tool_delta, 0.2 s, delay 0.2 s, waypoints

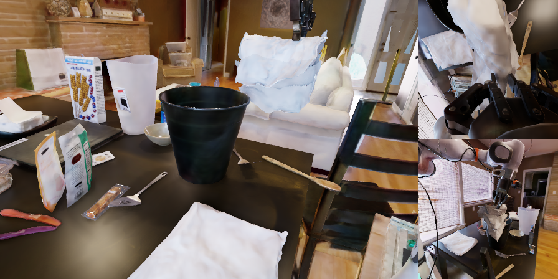R 251 21 771, -9 95 -30, 65 28 71, 29. Camera 471, 2 41 91, 100 -4 0

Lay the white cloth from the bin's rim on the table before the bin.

R399435612521496504471
